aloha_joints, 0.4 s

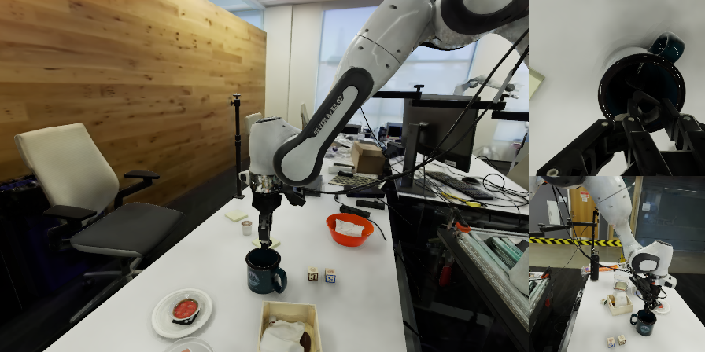R joints -11 39 7 -108 -8 148 -7, 624 -50 144, 0 0 -100, -15 99 0, 27. Camera 474 556 564, 24 -91 -33, -97 -25 1
[-0.200, 0.688, 0.120, -1.888, -0.148, 2.577, -0.117, 0.30]

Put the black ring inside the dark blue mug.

[-0.201, 0.702, 0.122, -1.877, -0.148, 2.580, -0.118, 0.00]
